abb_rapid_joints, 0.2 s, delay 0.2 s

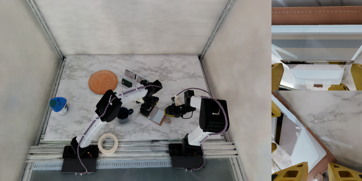R joints -6 94 37 -34 -42 -6, 228 -218 20, 7 66 -74, -1 -75 -67, 24. L joints -53 139 117 -62 16 -110, 253 -118 27, -19 -24 -95, 83 -56 -2, 84. Camera -160 16 970, 51 -3 -86, -2 -100 2
T_ROB_R: MoveAbsJ [-5.7,93.8,36.7,-34.1,-42.4,-6.2], vmax, fine, tool0;
T_ROB_R: g_MoveTo 24.0;
T_ROB_L: MoveAbsJ [-52.6,139.3,116.7,-62.1,16.4,-110.1], vmax, fine, tool0;
T_ROB_L: g_MoveTo 84.2;

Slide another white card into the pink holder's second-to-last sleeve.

T_ROB_R: MoveAbsJ [-5.4,93.9,36.6,-35.6,-41.6,-5.9], vmax, fine, tool0;
T_ROB_R: g_MoveTo 23.9;
T_ROB_L: MoveAbsJ [-53.2,137.2,112.2,-57.3,18.8,-112.5], vmax, fine, tool0;
T_ROB_L: g_MoveTo 78.5;
